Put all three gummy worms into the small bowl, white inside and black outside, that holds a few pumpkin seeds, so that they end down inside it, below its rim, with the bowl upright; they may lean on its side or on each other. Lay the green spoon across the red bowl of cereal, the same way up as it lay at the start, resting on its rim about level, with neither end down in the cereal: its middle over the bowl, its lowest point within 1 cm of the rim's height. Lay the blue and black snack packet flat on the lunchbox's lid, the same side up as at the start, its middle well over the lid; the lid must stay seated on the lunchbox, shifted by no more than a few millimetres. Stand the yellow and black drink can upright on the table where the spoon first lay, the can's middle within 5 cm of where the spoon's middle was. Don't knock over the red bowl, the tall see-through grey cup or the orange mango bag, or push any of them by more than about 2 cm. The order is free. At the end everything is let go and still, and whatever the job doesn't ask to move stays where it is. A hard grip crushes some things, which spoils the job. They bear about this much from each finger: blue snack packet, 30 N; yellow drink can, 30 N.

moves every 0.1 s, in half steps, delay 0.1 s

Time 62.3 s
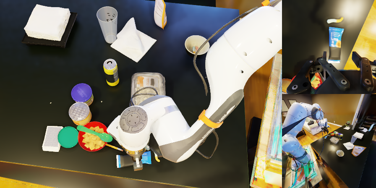C563 R492731307500600500515500401066e587607347

hold
R499520502
R500540503
R499564502
R496582502
R493586502
R490570500
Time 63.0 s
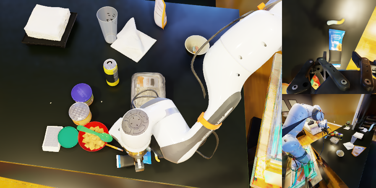C563 R494738308501600500516500401066e586609347

R486558499
R482546497
R480540497
R480538497
